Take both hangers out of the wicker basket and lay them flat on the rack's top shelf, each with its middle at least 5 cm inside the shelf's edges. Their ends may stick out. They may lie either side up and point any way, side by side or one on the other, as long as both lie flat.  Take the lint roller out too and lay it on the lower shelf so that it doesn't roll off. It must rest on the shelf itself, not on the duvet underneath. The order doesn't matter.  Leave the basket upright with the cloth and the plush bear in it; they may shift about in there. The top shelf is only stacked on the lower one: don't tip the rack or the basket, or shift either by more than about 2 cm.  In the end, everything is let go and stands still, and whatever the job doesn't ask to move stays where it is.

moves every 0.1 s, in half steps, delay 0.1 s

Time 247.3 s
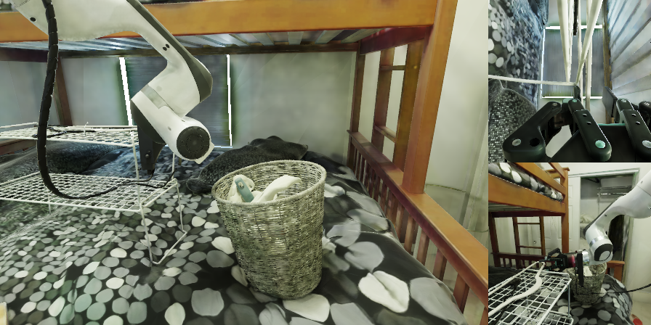C518 R444543473466507594500400508034e405461342

R532434404473498498500
R536414405461500499500
R544406409452504497500
R546430419448506498500
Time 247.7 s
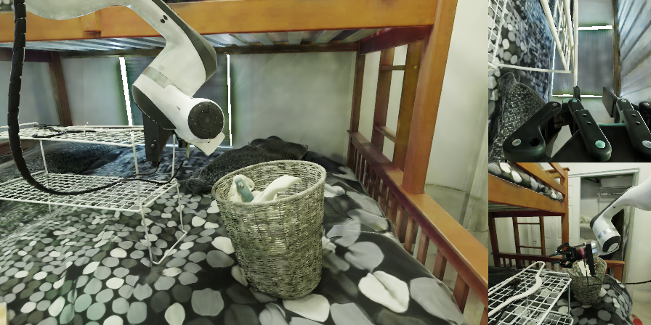C518 R450536461464519591499402520034e402458333

R551458430446508497500
R560494442446508497500
R571520454446508497500
R579540462446508497500
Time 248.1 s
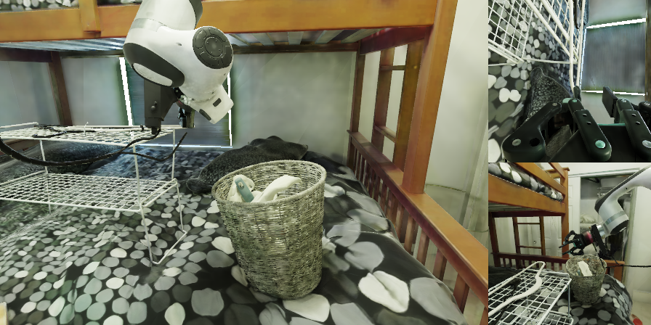C518 R457529450466543584497410544034e396454324

R585550467446510497500
R590558474446510497500
R593562477446510497500
R594564479444508497500
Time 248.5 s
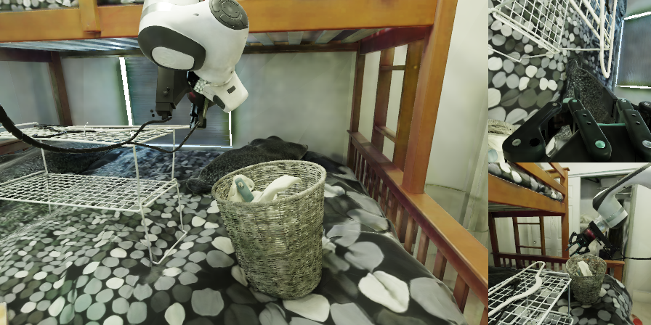C518 R466536443469564571497425566034e399455326

R594562479444508497500
R591560478444506497500
R590558474444506499500
R592558473444506499500
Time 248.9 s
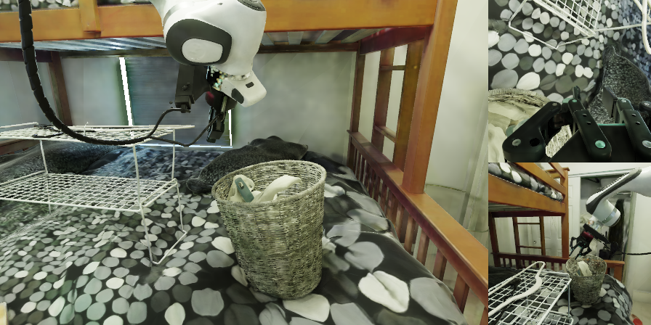C518 R478545438473581552497446584034e405458333

R592556471444506499500
R572540482458506498500
R567538486462506497500
R560534485463504499500
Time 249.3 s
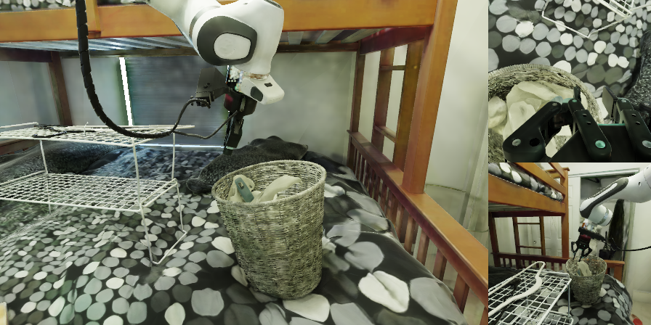C518 R488553433474591532499466594034e412463341

R557530482463504499500
R547520489471504499500
R543518491474504496500
R539516492476504496500
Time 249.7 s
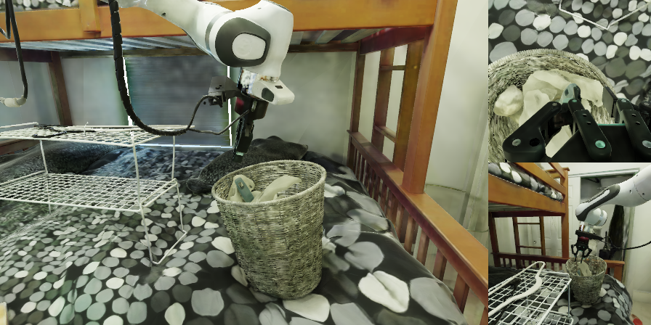C518 R494557431475595520499479598034e417468346

R537514491477504497500
R533512492479504497500
R531512492481504497500
R529510493481504497500
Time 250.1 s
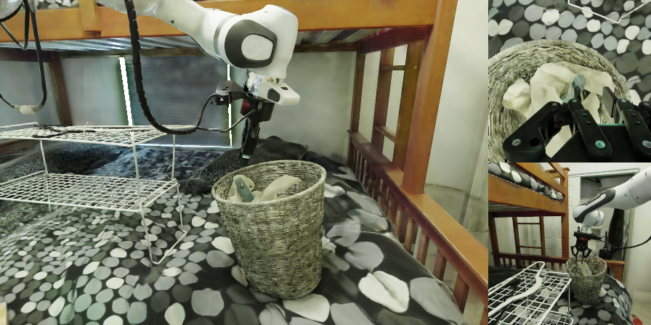C518 R497560429475596513500487599034e420472349

R527510491481502497500
R527508491481502497500
R523506494485502498500
R518502498487504497500
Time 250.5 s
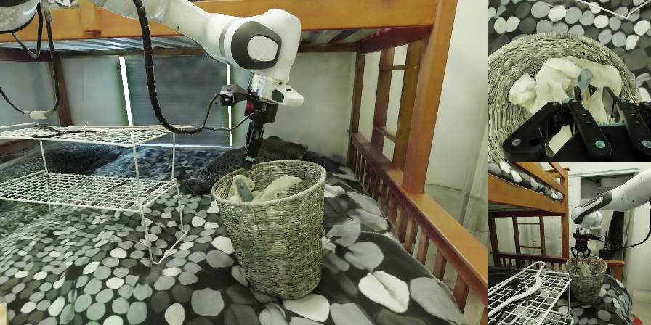C518 R500561428476597508500492600034e422474352

R514500499491504496500
R512498497491502496500
R510496498491502496500
R510496498491502498500
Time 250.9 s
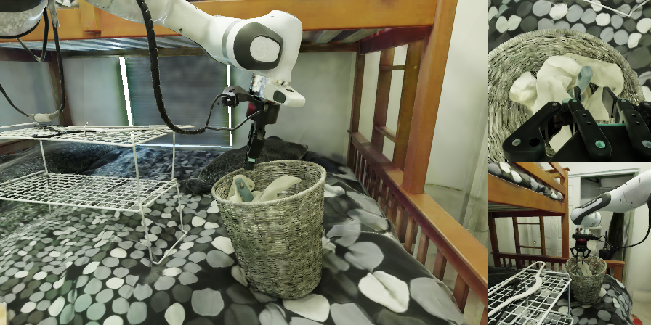C518 R501562428476597506501494600034e423476353

R508498500493502498500
R504500501
hold
hold
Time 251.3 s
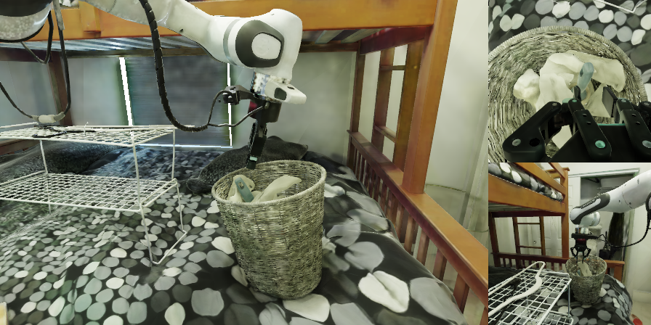C518 R502561428477597503501497600034e423477354

hold
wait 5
R492528502498500499500
R486554503495498495500
R485564506493498496500
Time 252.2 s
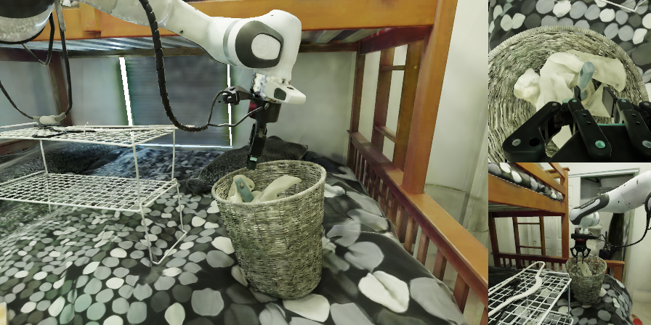C518 R501562428477597502501498600034e423477354

R485572508494500493500
R490570509498500492500
R493562506501500494500
R497546503
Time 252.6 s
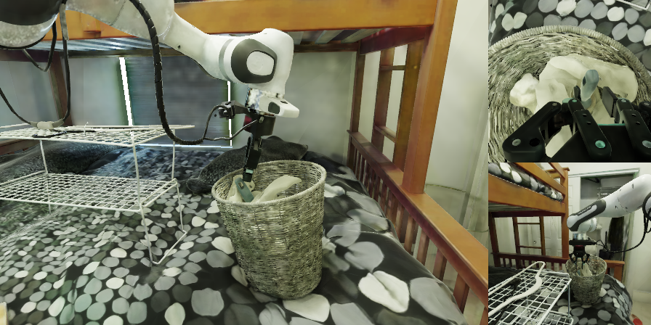C518 R499571429478597497500503600034e423479357

R499538502
R499532502503502495500
R497530503503502495500
R495530505503500495500
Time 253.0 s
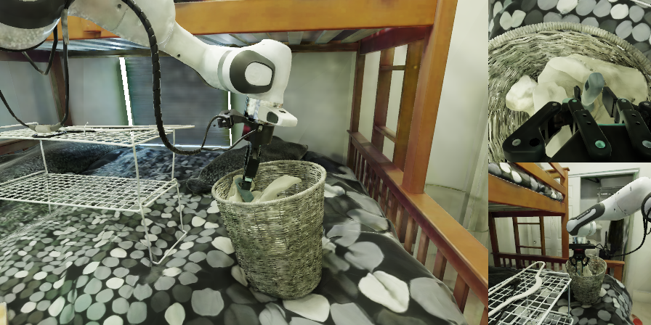C518 R498576428478598497500503600034e423479357

R495530505505500495500
R495530505505500495500
R495530505
R497524505
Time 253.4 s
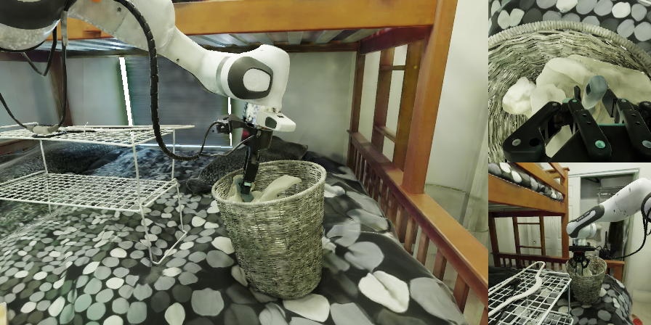C518 R498579428479598497500503600034e422479358

R497518505
R499512506
R499510506
R499510506
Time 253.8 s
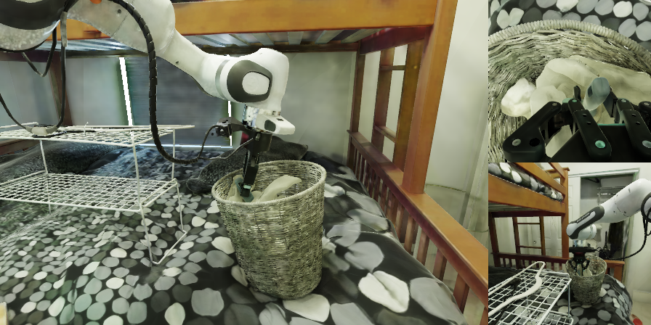C518 R498581428479598497500504600034e422480358

R499510506
R497508505
R496504501
R496498499
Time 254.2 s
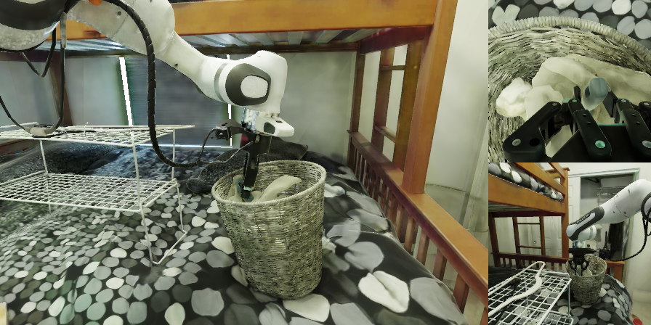C518 R498582429480598498500502600034e422480358

R497494497
R497492497
R499492496
R499494496
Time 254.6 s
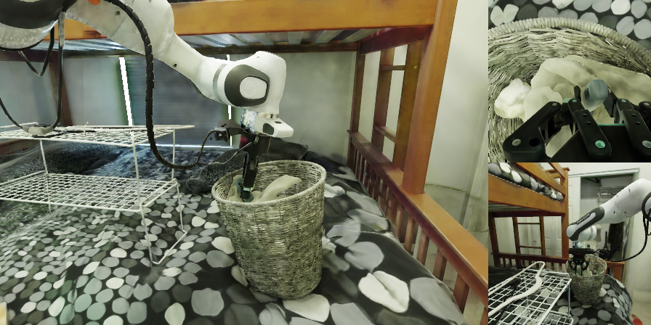C518 R498582429481598499501502600034e422479358

hold
hold
hold
hold
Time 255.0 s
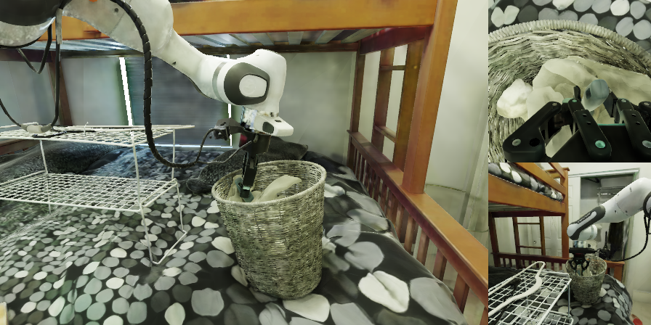C518 R497581429480598499501501600034e422478357

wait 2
R502502501500500500466
R502502501500500500466
R502502501500500500470
R502502501500500500479
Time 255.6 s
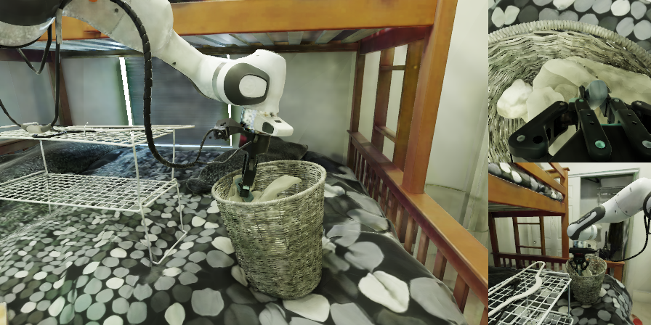C518 R497582429480598499501501600020e422478357

R502502501500500500481
R502502501500500500481
R502502501500500500481
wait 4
R484468502
R466432502
R450398504
R433370502
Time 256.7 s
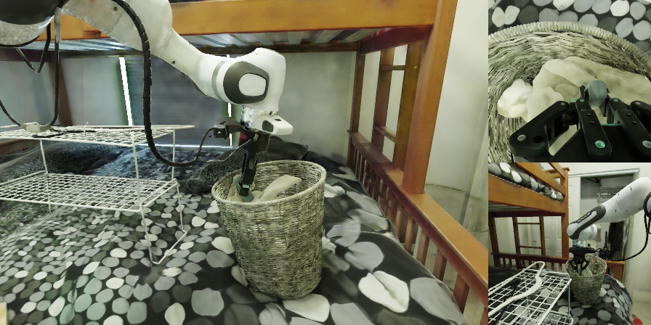C518 R497579429481598499500501600019e421477356

R424356500
R421354497
R424350494
R430348492
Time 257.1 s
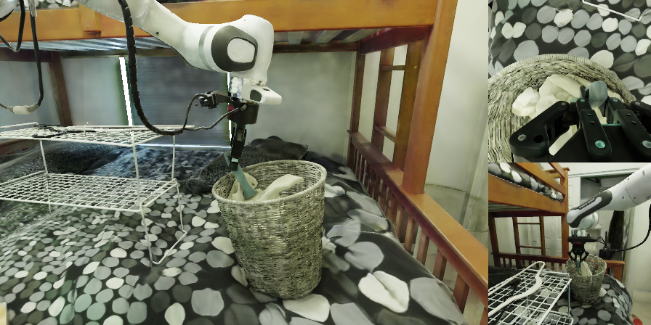C518 R489561430481598499499501600018e415471352

R438342492
R449336494
R452332491
R454332489497502503490
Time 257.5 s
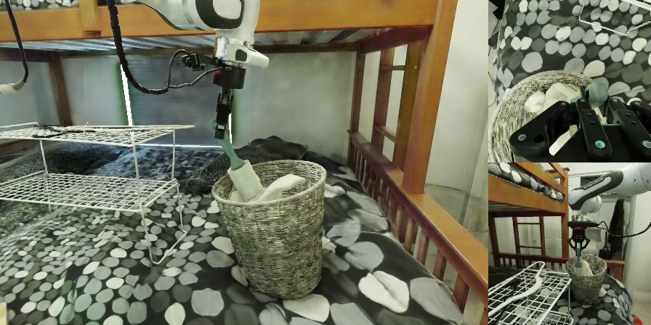C518 R482540430481598500499500600018e410465346

R437348470501496504490
R420368452505488505490
R411410438508484506490
R406446426510480508490
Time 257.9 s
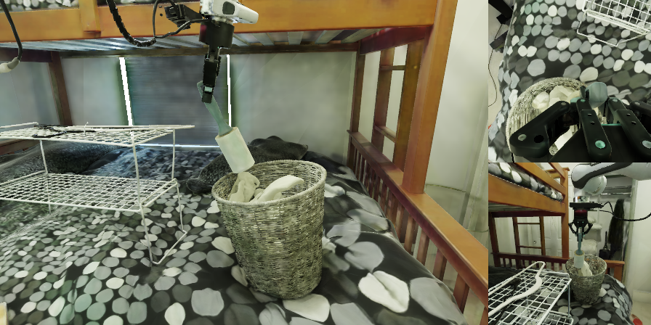C518 R475518428480598502495497600018e406461340

R401476417513476509490
R417494432509482510490
R418504434513482509490
R416508436515480509490
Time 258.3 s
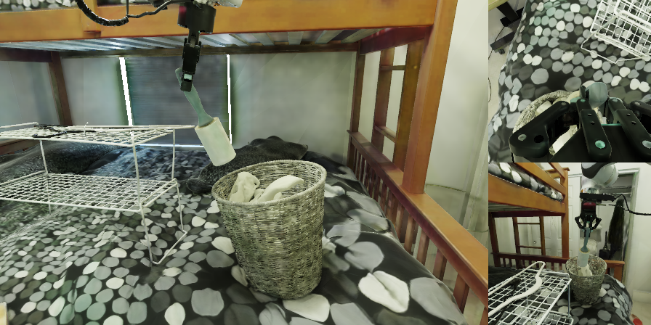C518 R465513418477597504485493599018e399456329

R410510436519478510490
R423506447518482508490
R419504448520482507490
R414506445520482507490
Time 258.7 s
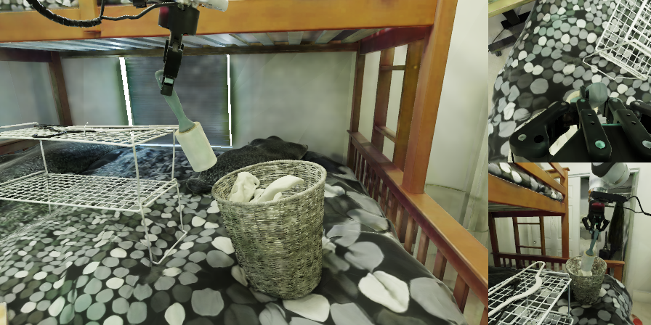C518 R456514410472596506476487596018e393453319

R407508440523478509490
R423506453518484506490
R420510458520482507490
R412516462522480507490
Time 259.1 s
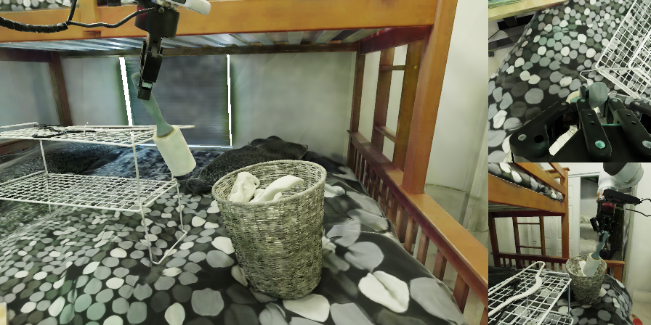C518 R446515403469594509467480592018e386452308

R402522462523476509490
R421518470520482507490
R417522479520482507490
R412526487523480509490
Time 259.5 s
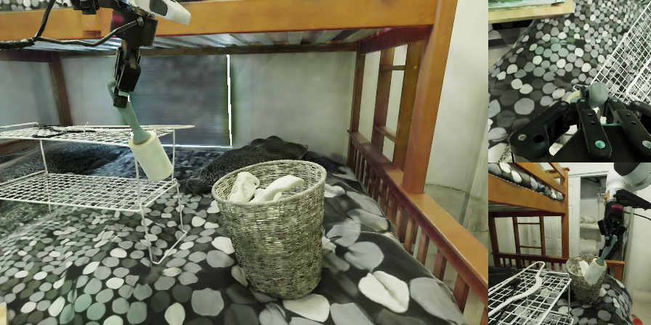C518 R435518397464593512458473586018e381453299

R403532489525478508490
R420526493520482507490
R419530499520482507490
R417532506520482507490
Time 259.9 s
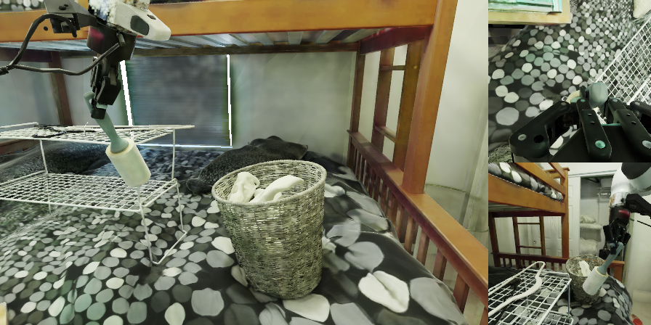C518 R424523396459590514450465579018e377455293

R411540514523480509490
R427532512518484508490
R425534514518484508490
R424534517520482507490
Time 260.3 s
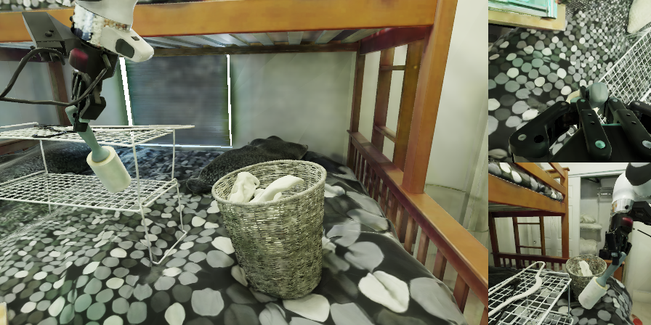C518 R414530397455588516444458571018e376456288

R415538521523480509490
R430528517518484508490
R428530518518486508490
R427532520518484508490
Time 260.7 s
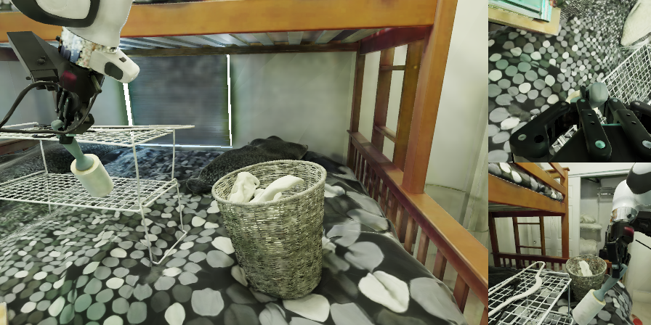C518 R404536399451585517438452562018e376457286

R417538522521482509490
R431530519518486508490
R434534526520490507490
R436536534524492506490
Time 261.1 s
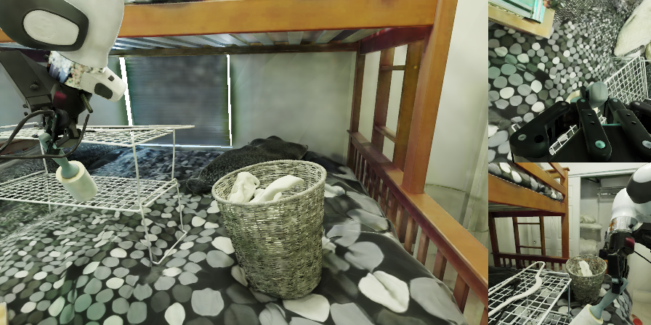C518 R394543402447583518435446553018e377457286

R430542542529492507490
R442534533522494507490
R451538543524500506490
R458540556529504507490
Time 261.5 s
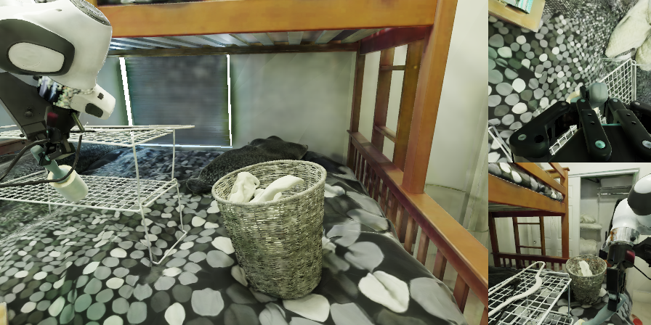C518 R386550406444579525434439544018e379457286

R457548568532508506490
R467540551524506504490
R471544557524510504490
R475544566528512505490
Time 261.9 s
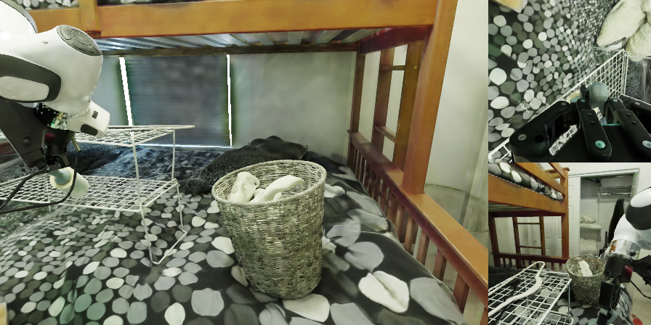C518 R381556414443574537437432538018e382456289

R476544572530514505490
R477554576532516503490
R481558581532520503490
R486554578529518501490
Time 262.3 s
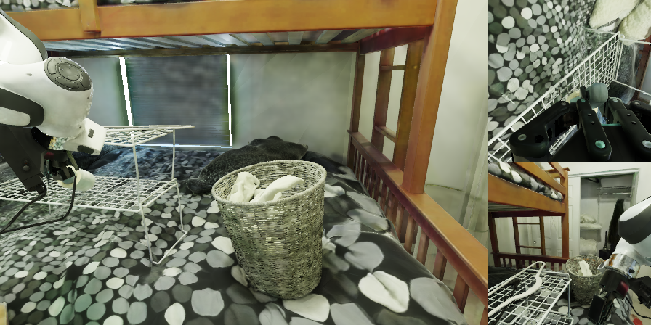C518 R377563423445565552441426531018e385454297

R491554582529520499490
R496550594531522499490
R500544593528522497490
R500546593526522496490
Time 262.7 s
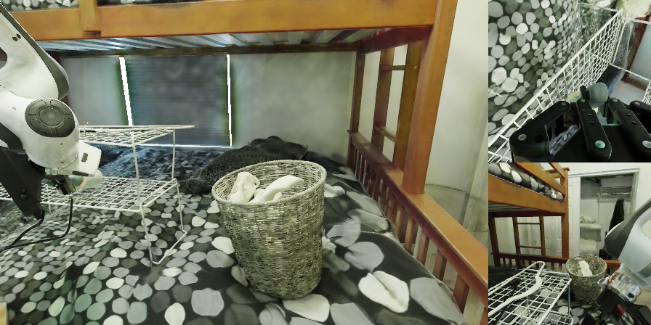C518 R374571432451556567444421525018e387453311

R497540589524520496490
R492532586524516498490
R492526578522514499490
R495516565518510500490
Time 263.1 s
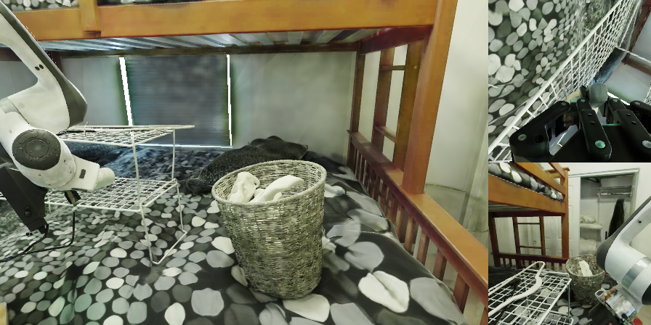C518 R374578440460550577445420523018e386453325

R497512554515506501490
R497510548511504501490
R498508544509504502490
R500506541507504502490
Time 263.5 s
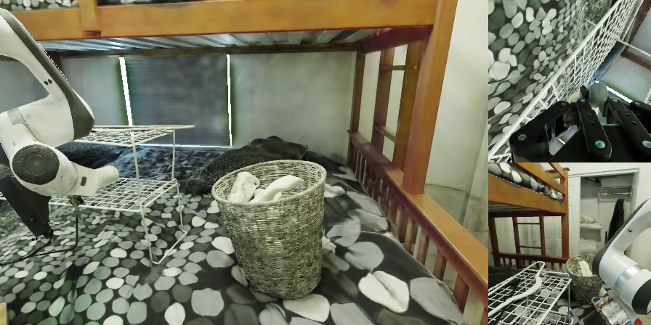C518 R374582445463546580444419521018e385455332

R499508539507504502490
R499508537507504502490
R499510537507502502490
R497506532507502502490
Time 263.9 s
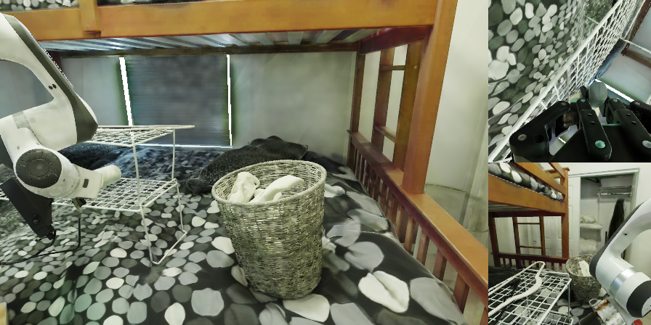C518 R374583448463546581445419520018e385456336

R499502529507502502490
R500498525505504503490
R501496522505504503490
R501494520505504503490
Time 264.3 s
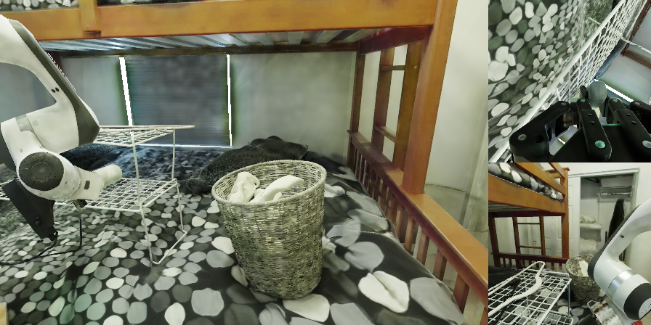C518 R374585449463545581445419520018e385457338

R501494520504502501490
R500494518
R499494515
R499494511
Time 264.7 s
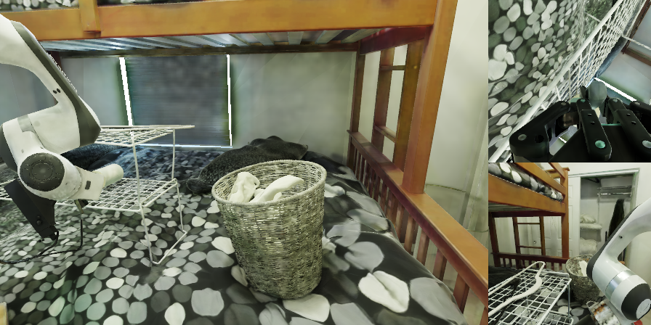C518 R374585451464545582445419520018e385457339

R499494504
R500496500
R500496498
R500496498
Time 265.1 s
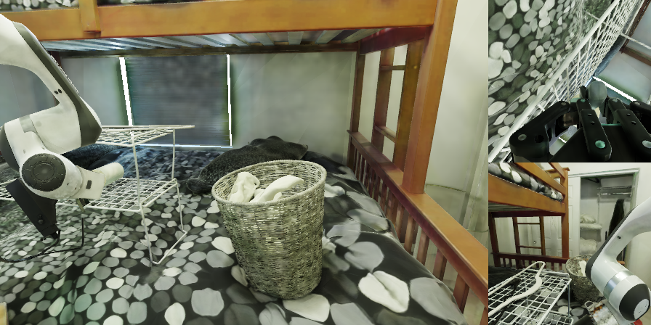C518 R374584452464544582445419519018e385457340

R500498498
R500498498
R500498498
R500498498
R500498498
R501498498
R501498498
R501498498500502502524
R501498498500500502524
R501498498500500500524
R501500496500500500515
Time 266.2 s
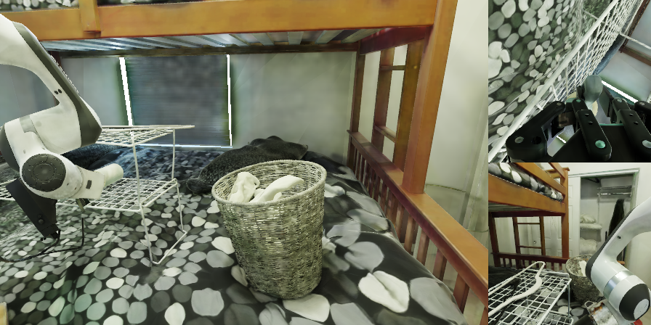C518 R374584452464543583445418519031e385457340

R499500494500500500506
R499500494
R499500494
R499500496
R499500496
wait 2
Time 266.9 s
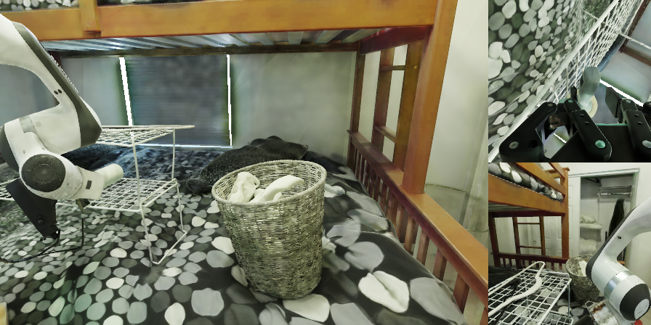C518 R374584452464543582445418519042e385457339

hold
R511482477
R521466452
R531440433500500500540
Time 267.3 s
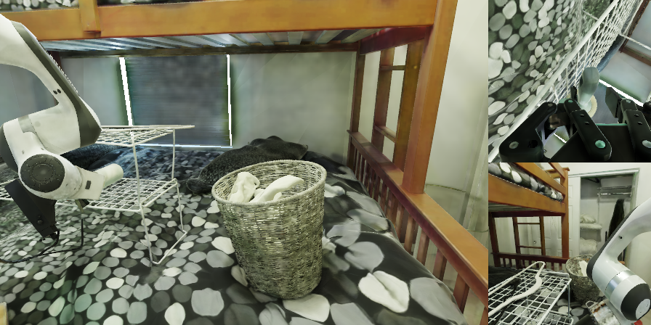C518 R374584451464543583446418519042e385457337

R536420419500500500540
R537400417498500500540
R537388417496502501535
R528412438496502501526
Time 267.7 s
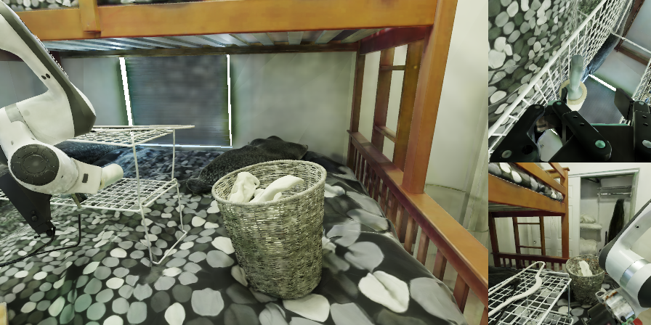C518 R378574441463542583445418517067e387453323

R521442460496502501517
R515474476496502501508
R514498488494502501500
R513508495492502500500
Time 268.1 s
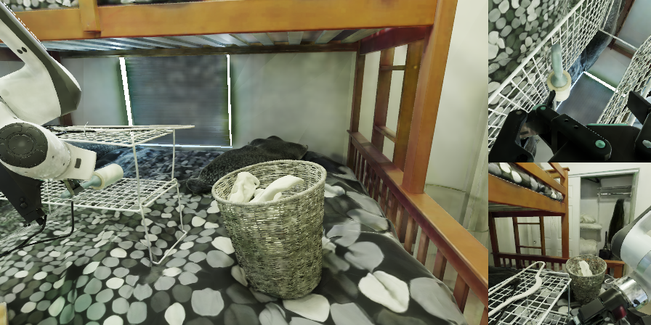C518 R379564435463540584445418515089e387453307

R515508501492502500500
R513506503494502499500
R510502506
R506500507
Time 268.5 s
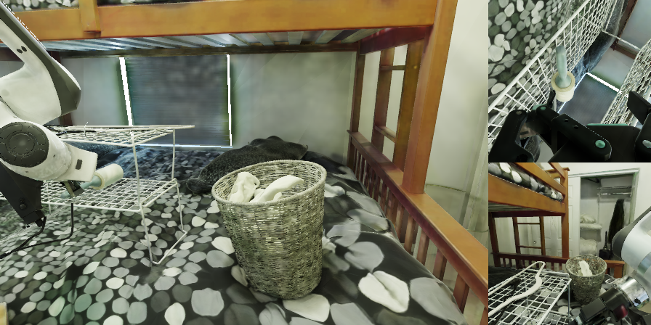C518 R381565434463542583446418518089e387453307

R502500508
R499500506
R497502505
R499504502
